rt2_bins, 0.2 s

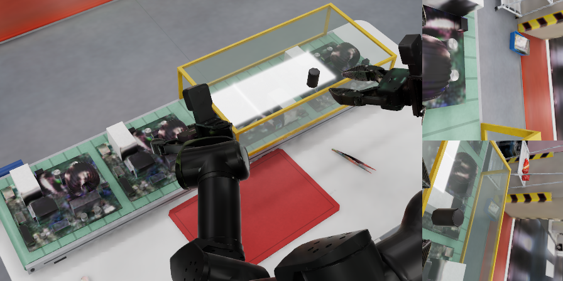R 540 -218 184, 84 39 -38, 42 -91 1, 58. L 683 138 66, 81 11 -57, 7 -99 -10, 85. Camera -175 512 1128, 57 -32 -76, -49 -87 0

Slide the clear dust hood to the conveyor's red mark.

0 141 134 123 128 128 128 94 123 128 142 128 128 128 26
